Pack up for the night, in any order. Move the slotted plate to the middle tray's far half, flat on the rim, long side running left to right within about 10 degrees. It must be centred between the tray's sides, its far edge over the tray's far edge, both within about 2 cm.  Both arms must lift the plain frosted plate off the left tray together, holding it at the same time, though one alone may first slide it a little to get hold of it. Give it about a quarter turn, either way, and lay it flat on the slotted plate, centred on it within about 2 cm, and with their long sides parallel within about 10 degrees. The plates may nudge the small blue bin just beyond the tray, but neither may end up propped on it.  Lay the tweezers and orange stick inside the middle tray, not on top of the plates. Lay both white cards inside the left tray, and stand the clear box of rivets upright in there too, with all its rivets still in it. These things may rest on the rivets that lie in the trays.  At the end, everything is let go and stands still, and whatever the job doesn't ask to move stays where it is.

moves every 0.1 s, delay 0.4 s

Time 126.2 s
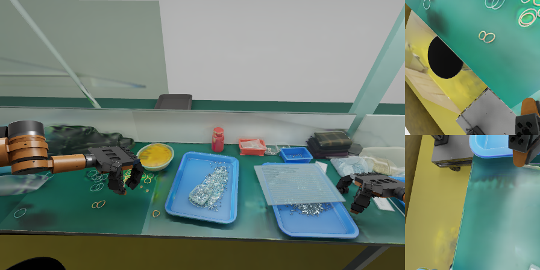C537 R655678369478592468447461425105e695583269 L422654371496592460508540591049e320570320 E500537

R507500491
R510500491500498498500
R510500489
R511500488500498500500
R511500487
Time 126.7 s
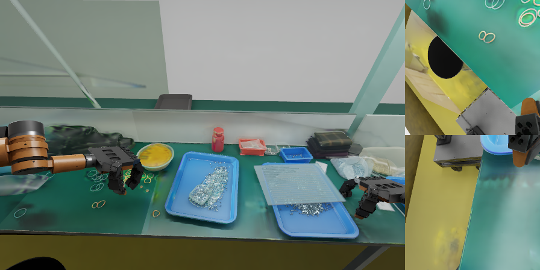C537 R657678364478592467449461424105e697580267 L422654371496592460508540591049e320570320 E500537

R513501487500498498500
R512501486
R511501485
R510501485
R508500485
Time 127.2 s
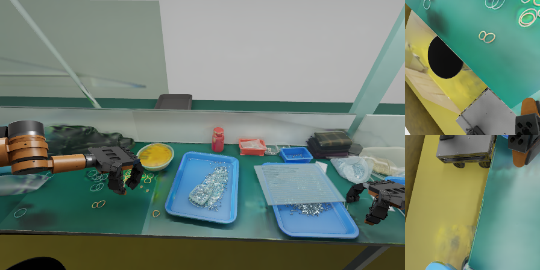C537 R662678358480592467451461422105e698572267 L422654371496592460508540591049e320570320 E500537

R507500484
R506501483500502500500
R505501483
R503500482499503501500
R503500482499504500500
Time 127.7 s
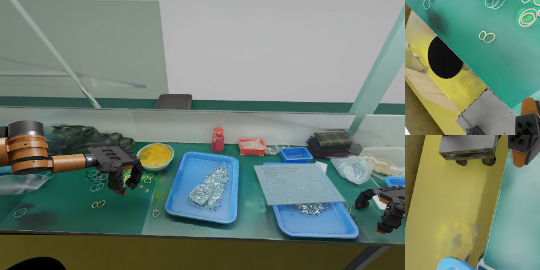C537 R667678350481592467451462422105e699567265 L422654371496592460508540591049e320570320 E500537

R502500482500503500500
R500501483500503501500
R500501487500503500500
R500500490500503500500
R499495497
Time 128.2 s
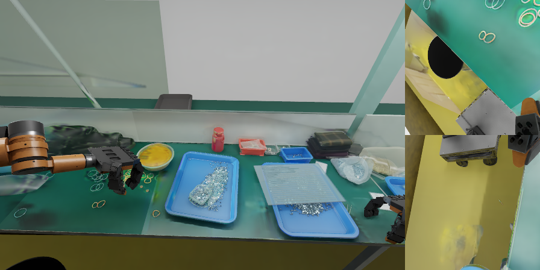C537 R670678340479592468447462424105e699564260 L422654371496592460508540591049e320570320 E500537

R499491504
R500485509500498500500
R500481512500497500500
R499485517505492497485
R497490522510486495485
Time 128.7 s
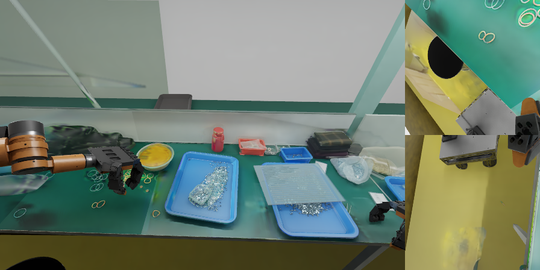C537 R669677336477592469444461427105e699563256 L422654371496592460508540591049e320570320 E500537

R497497524513484495480
R497501525515483494480
R496502525515483494481
R496502524515483494481
R497502518511488495492
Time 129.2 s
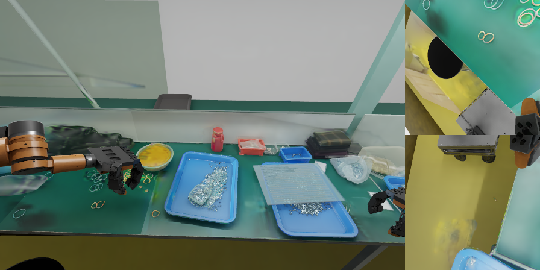C537 R668670345486596476456472415079e700560262 L422654371496592460508540591049e320570320 E500537

R498501513507493497492
R499500506503496499500
hold
hold
hold
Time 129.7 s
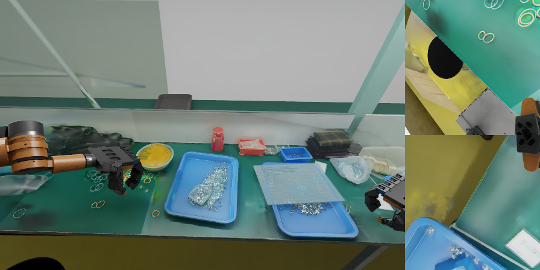C537 R666671357500600500482500402041e698572267 L422654371496592460508540591049e320570320 E500537

hold
R497500501497504501511
R495500502493507503511
R490500502487512505526
R486500503483516506523
R484500503483516507530
R485502504483516507523
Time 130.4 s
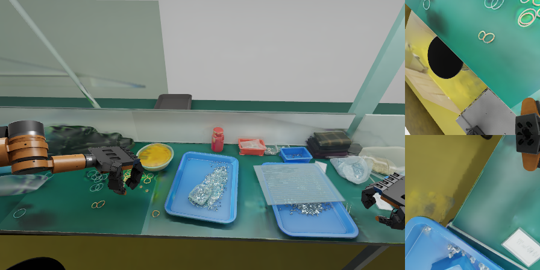C537 R666671357499600496478496402051e698572268 L422654371496592460508540591049e320570320 E500537

R489508502489511505512
R493512502495505503505
R497513501498502502500
R499512501
R501507497
